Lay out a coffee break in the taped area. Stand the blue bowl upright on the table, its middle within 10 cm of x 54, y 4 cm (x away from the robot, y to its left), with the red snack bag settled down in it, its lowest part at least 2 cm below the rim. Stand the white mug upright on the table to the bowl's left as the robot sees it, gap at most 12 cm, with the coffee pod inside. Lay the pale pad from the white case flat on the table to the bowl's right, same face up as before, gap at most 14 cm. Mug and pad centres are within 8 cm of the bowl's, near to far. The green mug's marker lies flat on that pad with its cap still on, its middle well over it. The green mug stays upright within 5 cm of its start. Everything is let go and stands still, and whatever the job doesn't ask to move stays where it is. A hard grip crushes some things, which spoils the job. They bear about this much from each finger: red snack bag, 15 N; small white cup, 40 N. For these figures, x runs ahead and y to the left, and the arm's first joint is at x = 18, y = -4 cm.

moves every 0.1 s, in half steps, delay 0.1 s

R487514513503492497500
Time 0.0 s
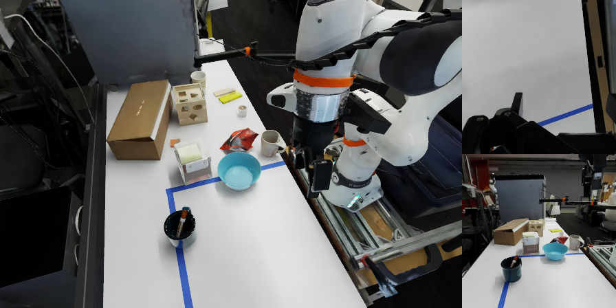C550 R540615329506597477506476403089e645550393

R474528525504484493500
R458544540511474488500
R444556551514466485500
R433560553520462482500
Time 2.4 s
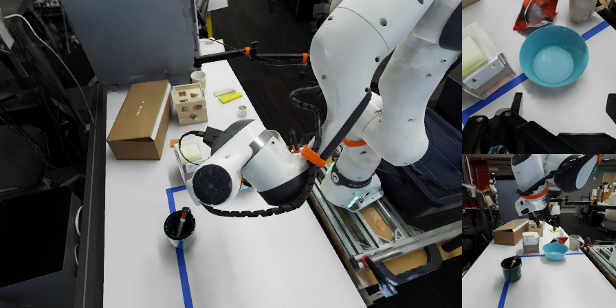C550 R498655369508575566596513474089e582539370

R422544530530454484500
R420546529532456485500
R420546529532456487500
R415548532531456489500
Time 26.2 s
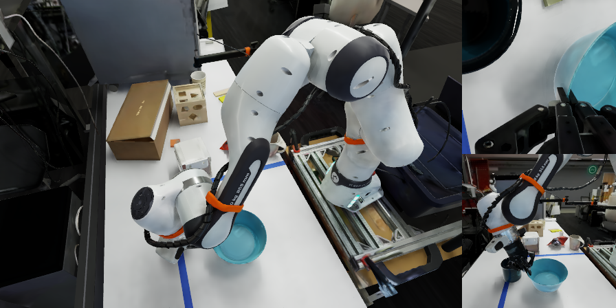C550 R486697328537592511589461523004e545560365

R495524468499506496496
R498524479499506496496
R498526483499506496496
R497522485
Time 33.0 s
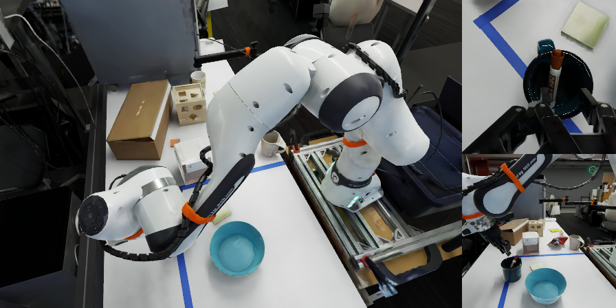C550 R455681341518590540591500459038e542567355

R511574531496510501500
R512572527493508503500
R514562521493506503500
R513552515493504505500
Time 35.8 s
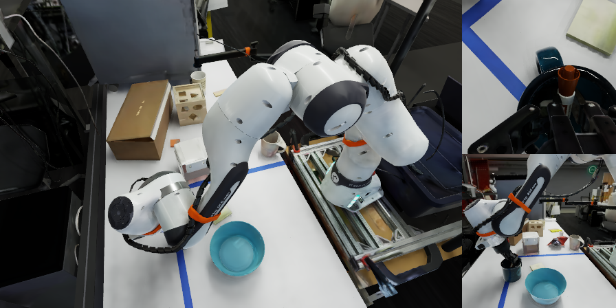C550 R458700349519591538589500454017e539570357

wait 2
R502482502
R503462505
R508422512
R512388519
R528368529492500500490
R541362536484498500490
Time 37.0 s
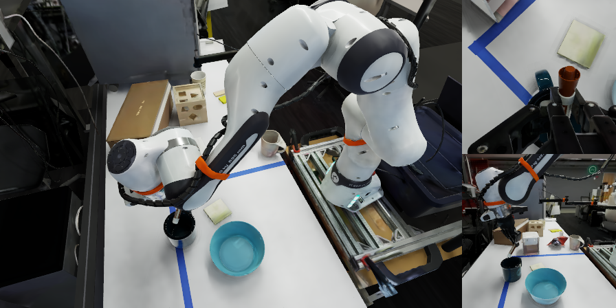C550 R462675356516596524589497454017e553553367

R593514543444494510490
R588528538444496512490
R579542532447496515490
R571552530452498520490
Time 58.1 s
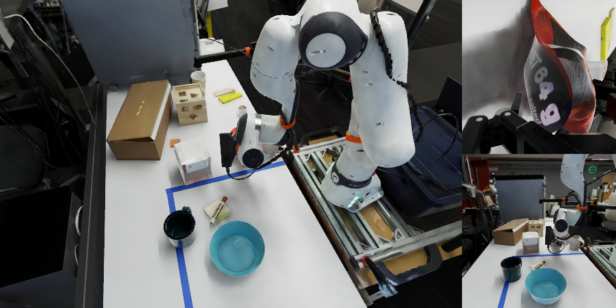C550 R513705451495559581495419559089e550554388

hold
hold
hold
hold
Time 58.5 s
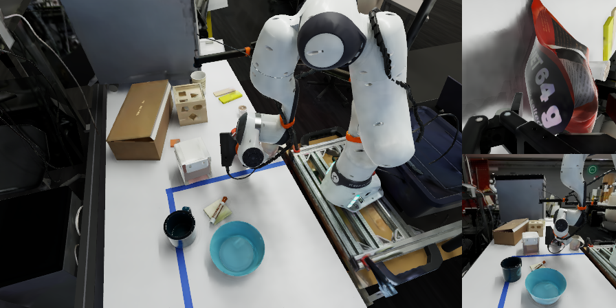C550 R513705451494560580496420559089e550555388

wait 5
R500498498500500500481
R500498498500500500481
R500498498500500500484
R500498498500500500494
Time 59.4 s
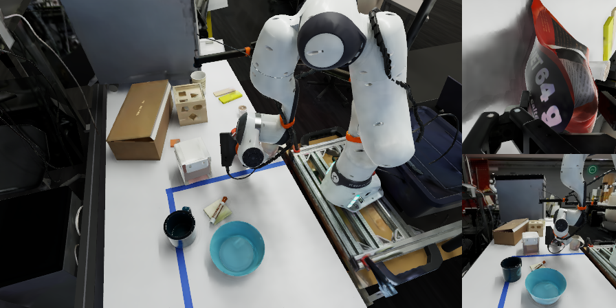C550 R513705451494560580496420559073e550555388

R500500498
R500500498
R500500498
R500500498
R500500498
R500500498
R500500500
R500500500
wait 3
R500488500
R500478500
R500468500
R502458498
R505452497
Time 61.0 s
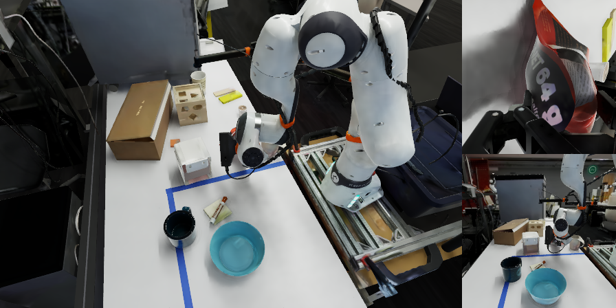C550 R512704451494559580496420559070e551554388

R509448496
R513456497
R515466497
R516476500
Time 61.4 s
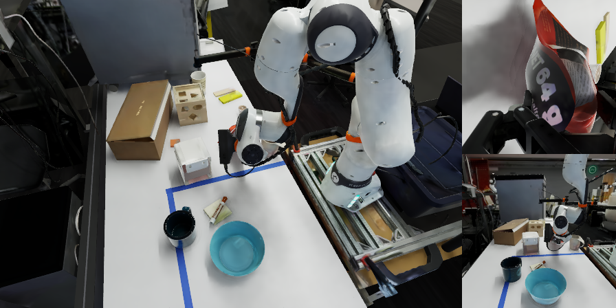C550 R510700451493560580497420559070e554551388

R516482502
R514484501
R512486503
R506488501
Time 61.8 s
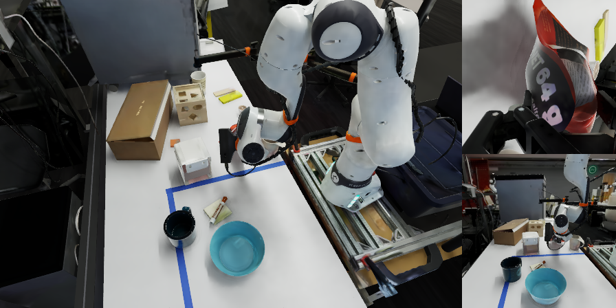C550 R512699450494560580496420560070e556550388

R504492501
R502496500
hold
hold
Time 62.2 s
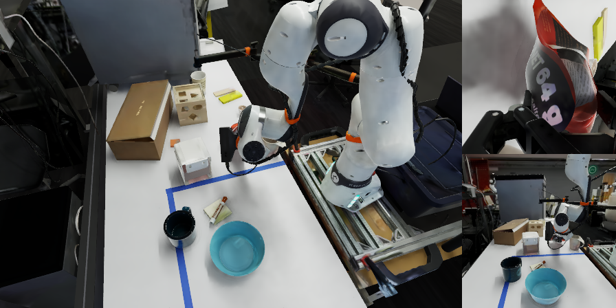C550 R513697450494560580496420560070e557549387

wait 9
R497486493
R496470483
R494448464499502504500
R494428445496502507500
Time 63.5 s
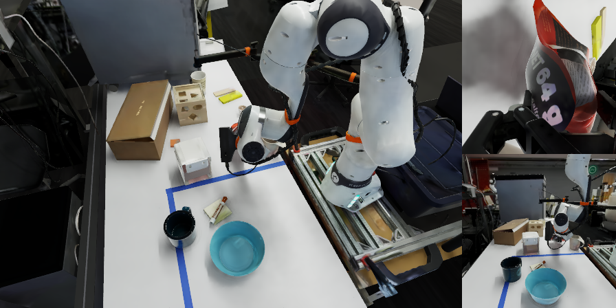C550 R512696450495559580496420559070e559548387

R496416425494502509500
R499412414493504511500
R502418410493504513500
R504424411495504513500
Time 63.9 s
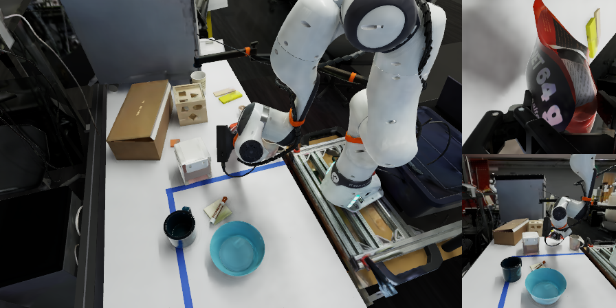C550 R510688440495561579501421561070e568543384

R505434413495504515500
R505440413495506515500
R503446413495506515500
R501448412495506515500
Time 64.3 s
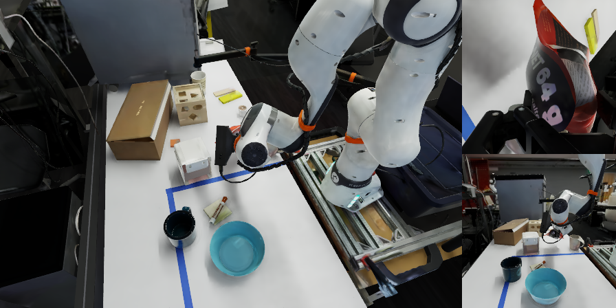C550 R510680427494563577509423564070e579539381

R499452412497506516500
R499456412496506518500
R497460411496506518500
R498462409494506517500
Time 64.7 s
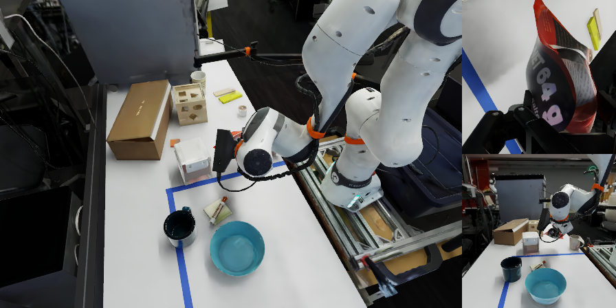C550 R509675413492565576515426565070e586537378

R498466409494506517500
R496468409494506517500
R494470408494504517500
R490472408494504517500
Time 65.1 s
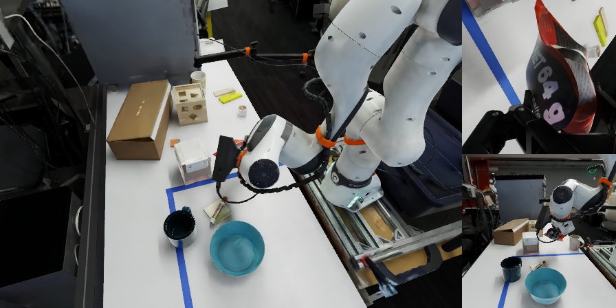C550 R510672399490567573521429568070e590537376

R486476407492502517500
R484478406491502514500
R484482404491500512500
R482484404489500512500
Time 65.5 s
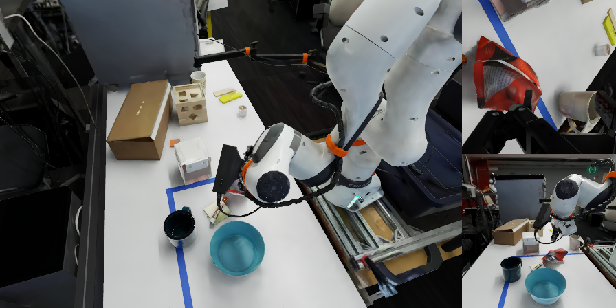C550 R510670385487570570524434571070e593536375

R483486402490500510500
R483488402490498510500
R483492402488498508500
R483498400488496508500
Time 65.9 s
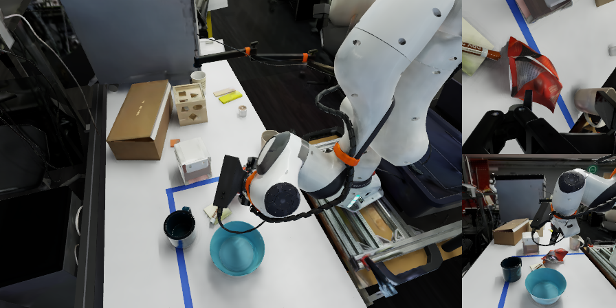C550 R509669371483574566525439575070e593536373

R484504398487496505500
R482510396487496505500
R481516393487496503500
R479520391485496503500
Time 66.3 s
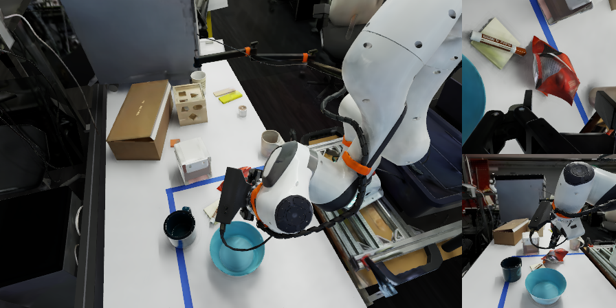C550 R510668358480576561523443579070e593537372

R480526389485496503500
R478528387483496502500
R480532387485496503500
R480534387485498505500
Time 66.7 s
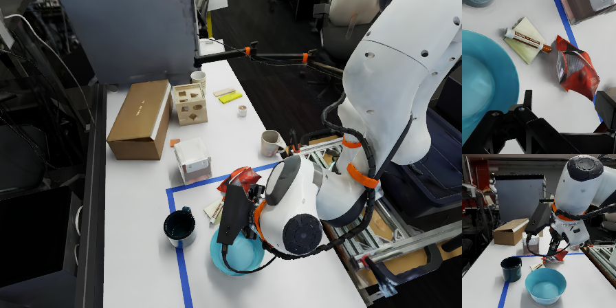C550 R509670344478579557520447582070e589537368

R480538387485500505500
R481542385485500505500
R481554400487502503500
R481562412489502504500
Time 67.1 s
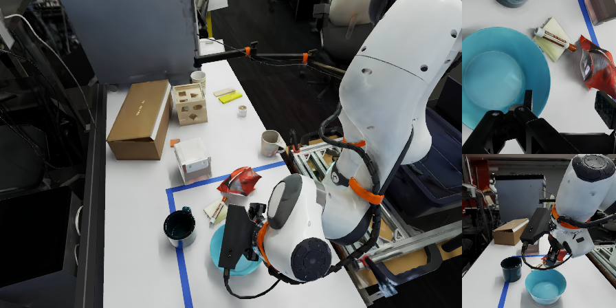C550 R509673331475582552518451585070e584539364

R481574438491502504500
R479574456493502505500
R476566470495502505500
R475558476495500505500
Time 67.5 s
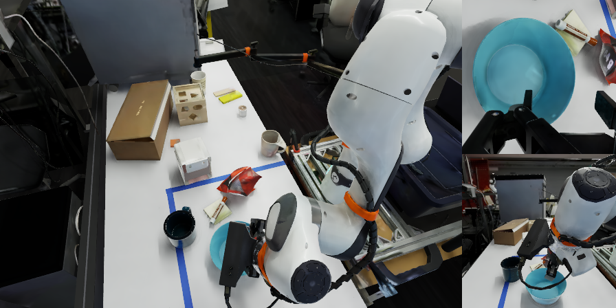C550 R510682325476583551519452586070e577542359

R473548475493500505500
R472540477493500505500
R474532480492500507500
R473530482492500507500
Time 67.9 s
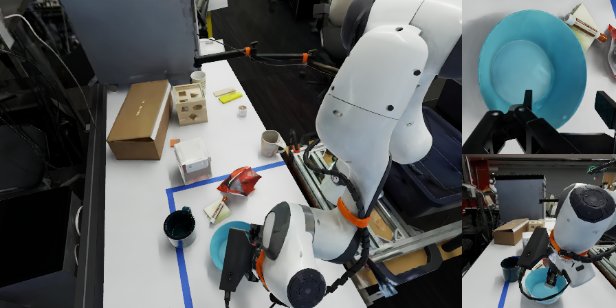C550 R510688324477583552519452586070e572545356

R473530482492500507500
R473530482494500507500
R473530482495500505500
R476526480493498505500
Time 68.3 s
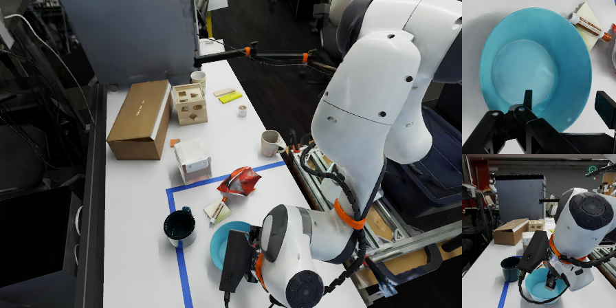C550 R510690324477582552519452585070e570546355

R476522480493498505500
R476516480492498507500
R475512482492500507500
R475510482492500507500
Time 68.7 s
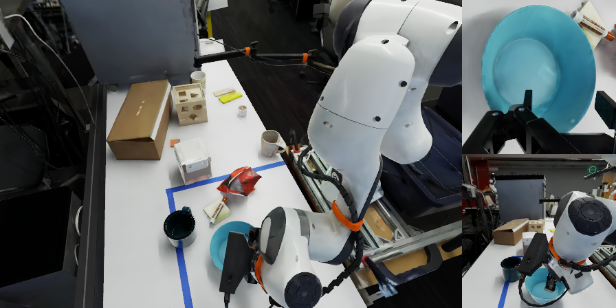C550 R510692324477583552519452586070e569547354

R475510482492500507519
R479510485495500505519
R486508491497500503516
R493506494498500500507
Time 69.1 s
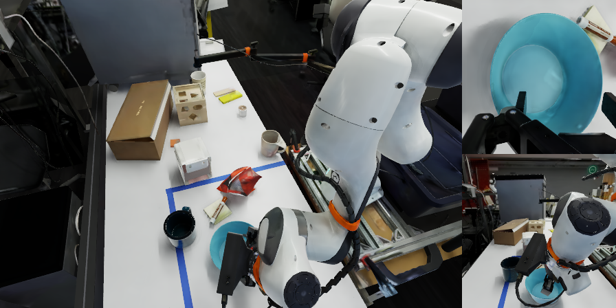C550 R507693322475583550520454587085e568547354

R498502498
hold
hold
hold
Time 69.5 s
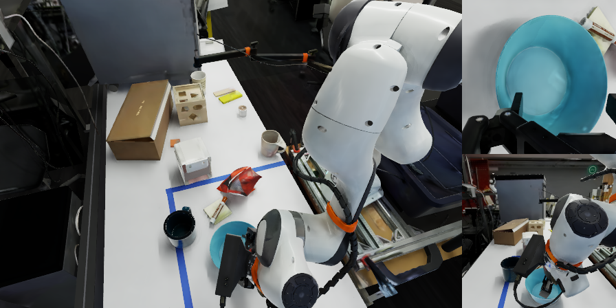C550 R506694322475583549520455587089e567548353

hold
hold
hold
R502498500
R504498501
R504498501
R504498501
R504498501
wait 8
R503490523
R506482546502500500500
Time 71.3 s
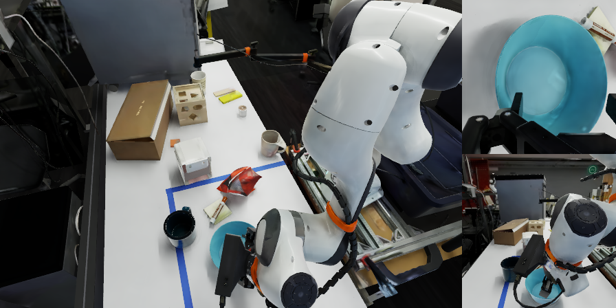C550 R507694322475584549520455587089e567548354

R507474571509500498500
R508468586513498495500
R507466596521498490500
R508464602527498488500
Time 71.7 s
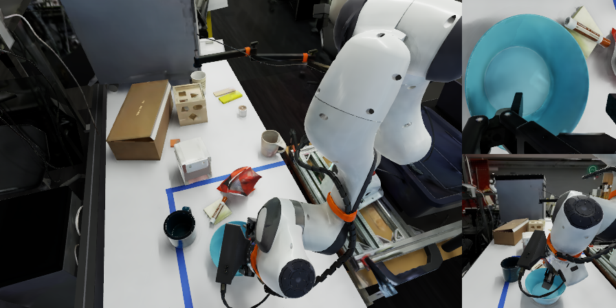C550 R508691332477582552518451585089e570545357

R509466605530498486500
R509470605532498487500
R508474604530500484500
R507476606530500484500
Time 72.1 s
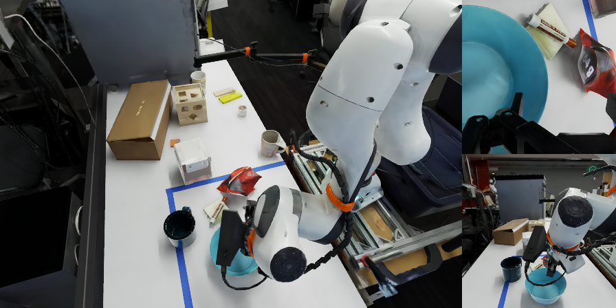C550 R509687345482577562513440579089e572544360

R503480605528502484500
R503484605526502483500
R501490605524502485500
R498496602522502484500
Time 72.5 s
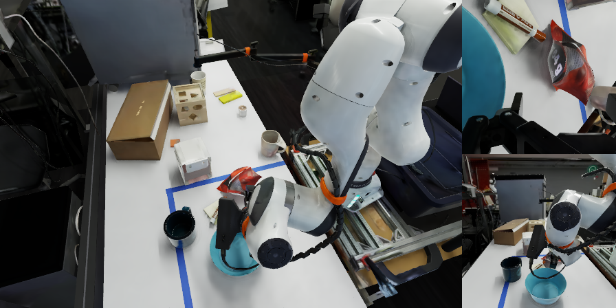C550 R511686359490570570508430571089e571544362

R493498576517500489500
R489506567516500493500
R487512559515498495500
R487516557515498495500
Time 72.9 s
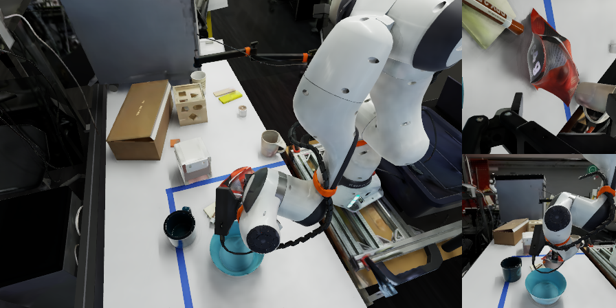C550 R512686370496567574505426567089e570544363

R487518550513498495500
R487520542513498495500
R484520533513498497500
R482520527513498497500
